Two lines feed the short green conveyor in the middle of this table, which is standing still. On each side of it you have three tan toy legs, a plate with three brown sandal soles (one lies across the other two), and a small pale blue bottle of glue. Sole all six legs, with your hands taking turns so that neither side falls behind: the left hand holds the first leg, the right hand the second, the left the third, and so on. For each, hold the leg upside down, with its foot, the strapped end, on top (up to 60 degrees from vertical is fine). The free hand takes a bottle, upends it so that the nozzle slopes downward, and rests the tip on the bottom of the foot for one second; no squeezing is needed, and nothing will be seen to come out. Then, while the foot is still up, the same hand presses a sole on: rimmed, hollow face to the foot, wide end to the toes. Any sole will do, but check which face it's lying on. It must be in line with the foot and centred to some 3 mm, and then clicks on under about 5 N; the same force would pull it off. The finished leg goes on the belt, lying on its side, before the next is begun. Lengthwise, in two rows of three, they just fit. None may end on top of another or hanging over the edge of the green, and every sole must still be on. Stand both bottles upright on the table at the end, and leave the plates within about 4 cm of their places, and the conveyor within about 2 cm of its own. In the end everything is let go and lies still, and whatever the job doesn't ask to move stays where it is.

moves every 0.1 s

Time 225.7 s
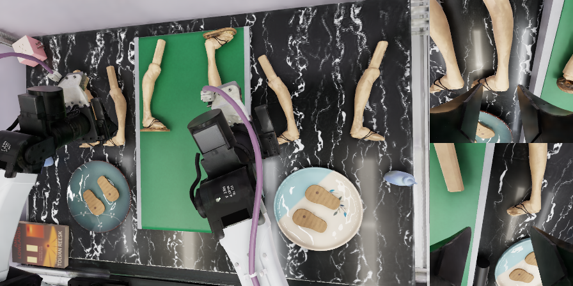C602 R490648251509588546596480521076 L391657261499594535600500504046

R530473502519510504500
R530472504521510505500
R537479497520510504500
R529479500518509503500
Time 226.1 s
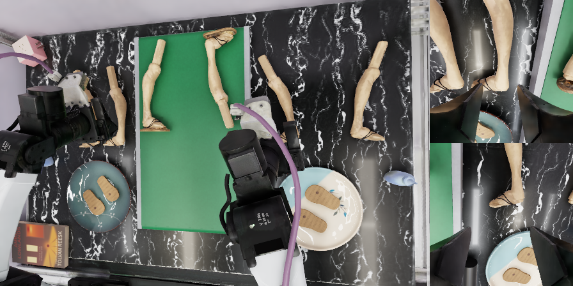C602 R501648246511584553597480512076 L391657261499594535600500504046

R531478503520509503500
R531480503520508502500
R536485495520508502500
R529481499518507502500
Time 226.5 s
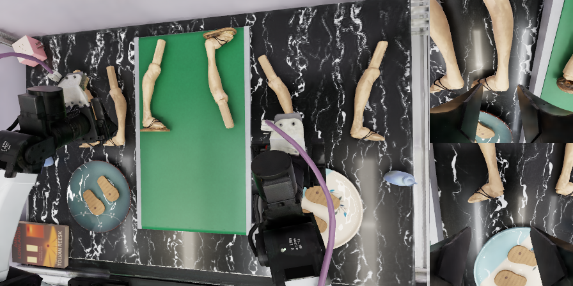C602 R511649241514579559598481502076 L391657261499594535600500504046

R531480501520507502500
R530480501521506501500
R536486494520506501500
R529484498518504501500
